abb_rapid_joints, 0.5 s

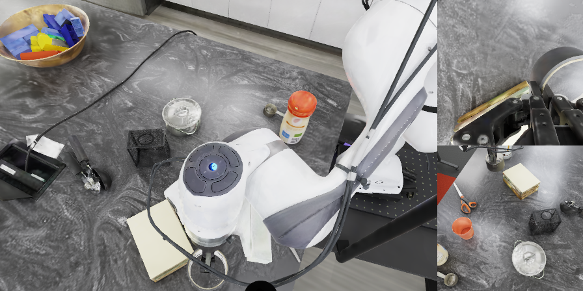R joints 30 8 19 -113 -3 124 37, 400 448 110, 3 4 -100, -21 98 4, 7. Camera 344 576 737, 14 -52 -84, -96 -27 0
MoveAbsJ [30.2,8.5,18.6,-112.5,-2.6,123.9,36.5], vmax, fine, tool0;
g_MoveTo 7.2;

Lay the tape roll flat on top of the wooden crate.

MoveAbsJ [27.9,14.0,16.0,-100.8,-2.2,115.7,34.6], vmax, fine, tool0;
g_MoveTo 0.0;
